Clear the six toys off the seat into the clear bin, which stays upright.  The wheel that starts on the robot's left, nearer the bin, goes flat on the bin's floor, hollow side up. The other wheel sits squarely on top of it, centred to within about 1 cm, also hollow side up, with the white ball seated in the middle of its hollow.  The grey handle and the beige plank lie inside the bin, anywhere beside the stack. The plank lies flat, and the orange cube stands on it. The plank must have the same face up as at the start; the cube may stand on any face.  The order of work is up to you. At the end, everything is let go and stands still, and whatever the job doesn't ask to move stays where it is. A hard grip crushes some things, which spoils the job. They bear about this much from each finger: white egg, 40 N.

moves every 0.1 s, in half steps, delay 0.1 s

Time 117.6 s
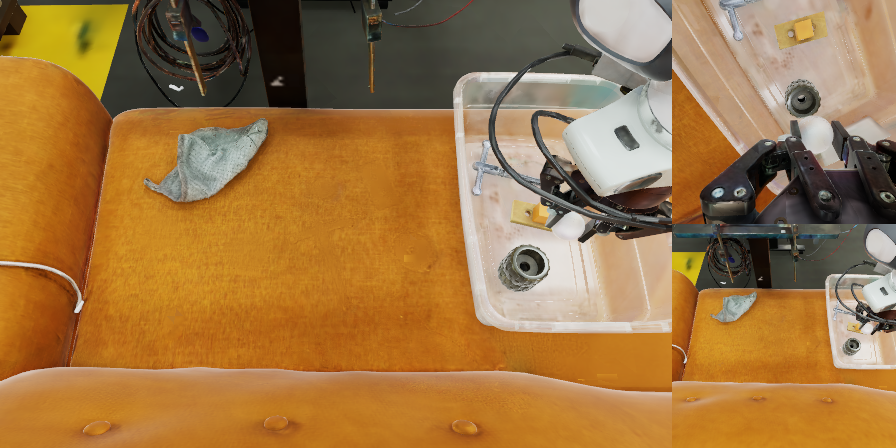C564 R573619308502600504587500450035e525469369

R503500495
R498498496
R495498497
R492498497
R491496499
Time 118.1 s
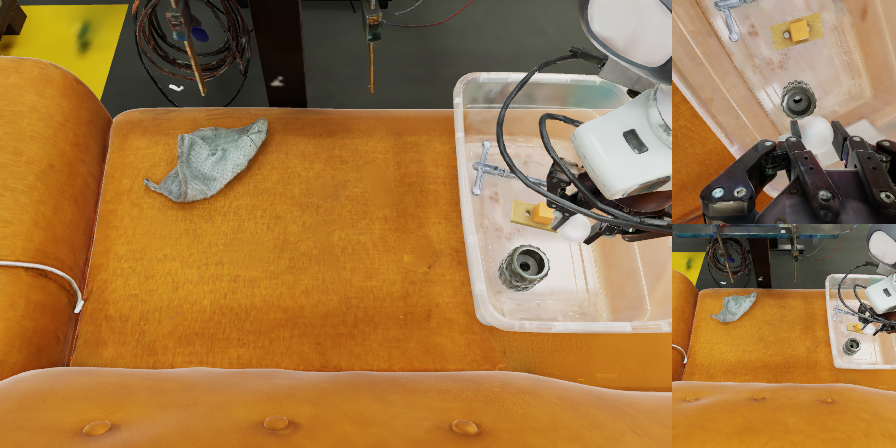C564 R575619307502600503587500451035e525470370

R493496500
R494496498
R496498499
hold
hold
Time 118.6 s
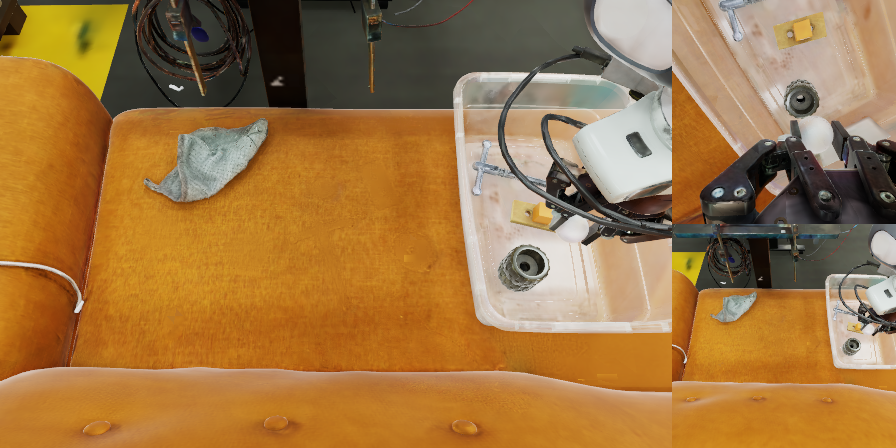C564 R574619307500600505587502450035e525470369

hold
hold
R499520502
R497538501
R497564501
R499586497
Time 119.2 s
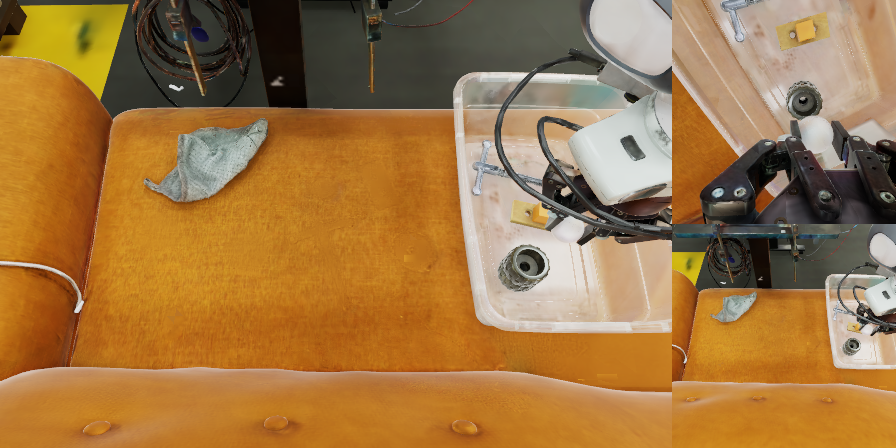C564 R573621308500600506587503450035e526472369

R503594492
R505596489
R509588484495500497490
R510578482493500495490
R513564482493500495490
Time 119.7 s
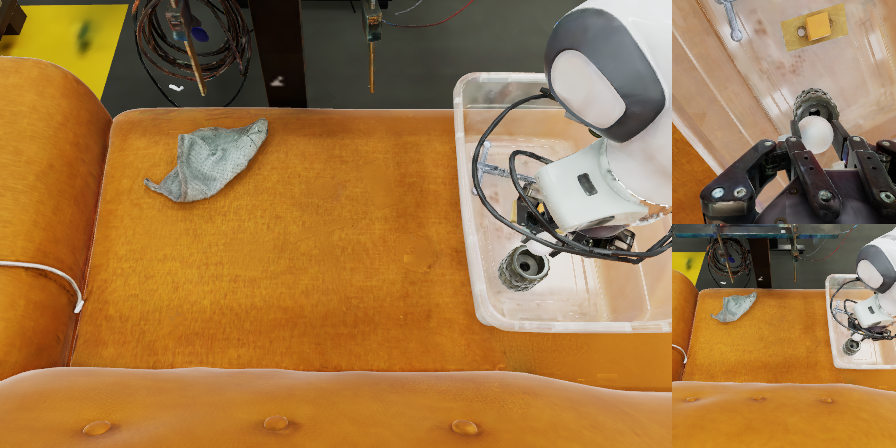C564 R572636310498600508587505450035e526485368

R511552484493500495490
R511538484493498495490
R510528485495498497490
R510518485495498497490
R508510489495498497490
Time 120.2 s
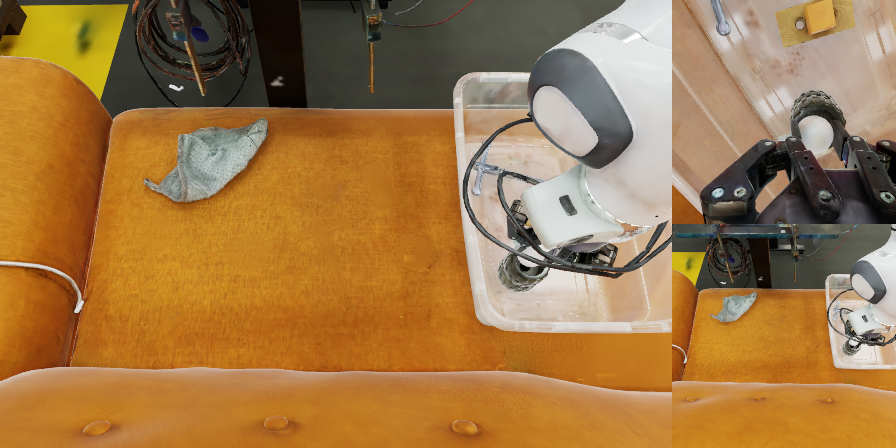C564 R572645309499600507586505450035e526494368

R507506490
R506504492
R505502493
R503504495
R503504495
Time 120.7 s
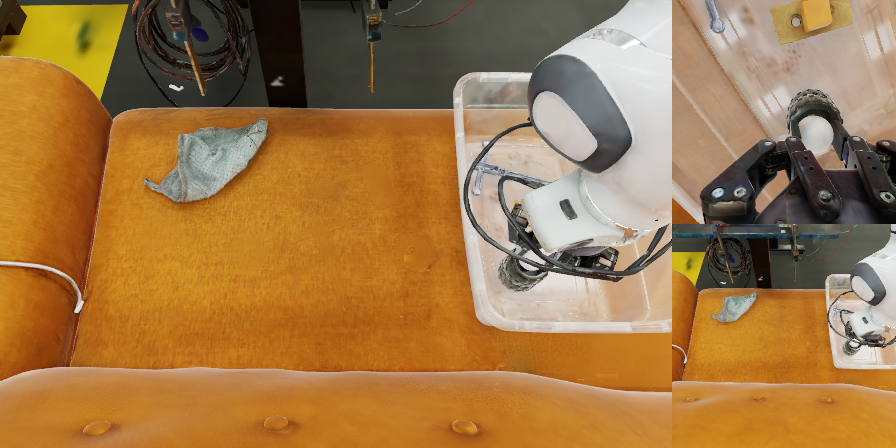C564 R573645308500600507587504450035e526495368

R502504497
R501502498498498499520
R501502498498498499520
R500500500500500500519
R500500500500500500510
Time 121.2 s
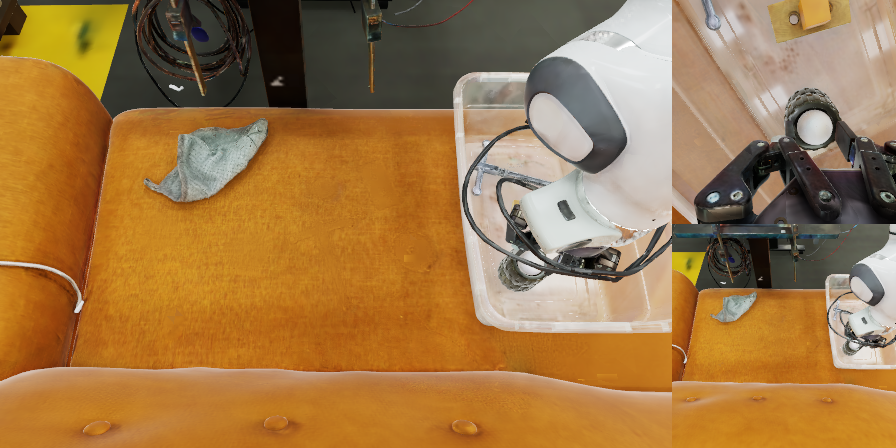C564 R573646307500600505587502450050e526496368

R500494500
R500486500
R500456500
R499428502
R497386505
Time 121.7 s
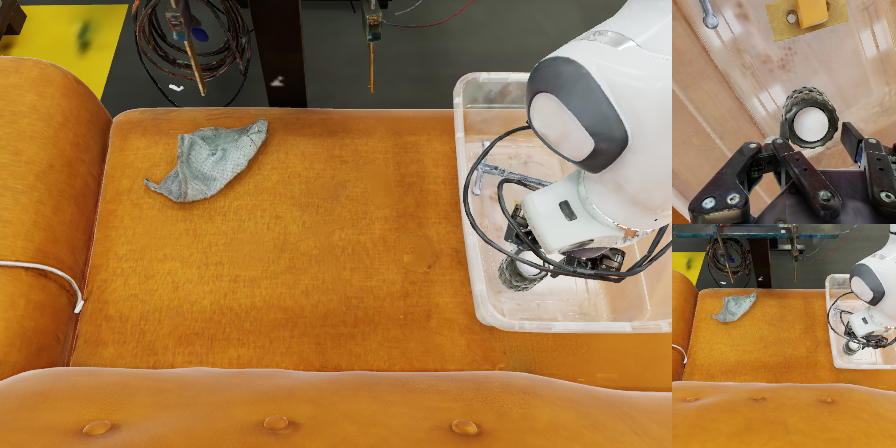C564 R574645307501600504587501450055e526494368

R492354511
R487346518503500502513
R482352526505500503513
R474372533507500505524
R471392538508500506514
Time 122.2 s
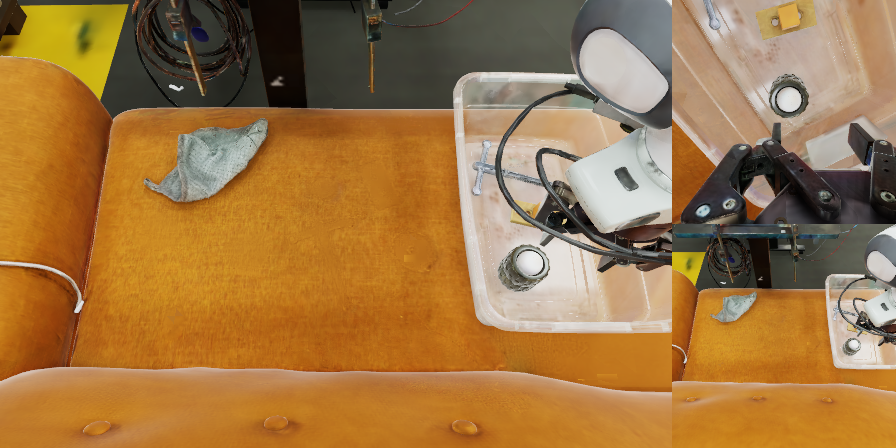C564 R577624303503600502587498451068e526478368

R471412538508500506519
R473426535508500506510
R476442532507500505506
R478454528507500505500
R479466527507500505500
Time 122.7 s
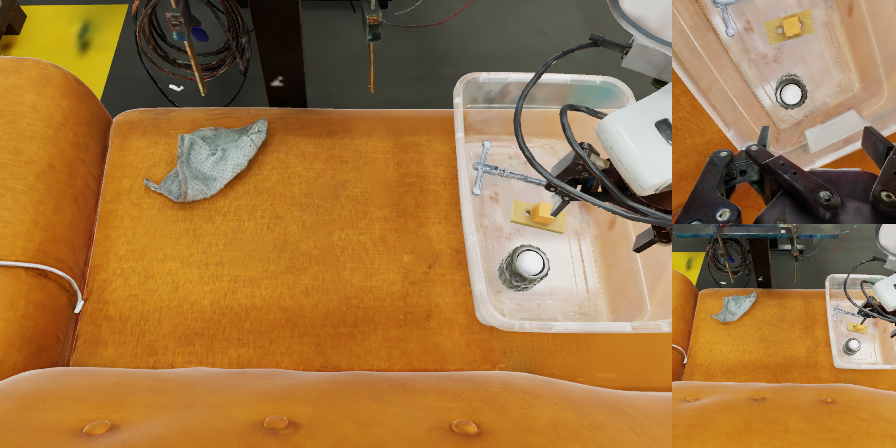C564 R576612304502600502587499451087e525466370

R480474525507502505500
R481478523507502505500
R482480522507500505500
R484480520507500505500
R484480520505500503500
